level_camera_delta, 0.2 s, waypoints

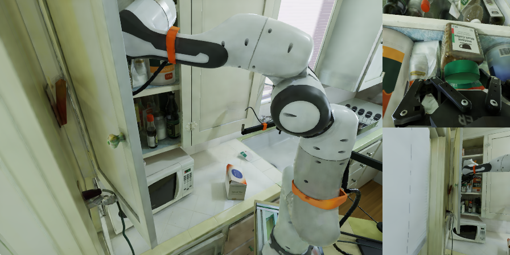R -261 169 722, -35 75 56, -84 0 -53, 74. Camera 940, 0 51 86, 100 0 0

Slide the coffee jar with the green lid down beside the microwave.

R499500499500499500459
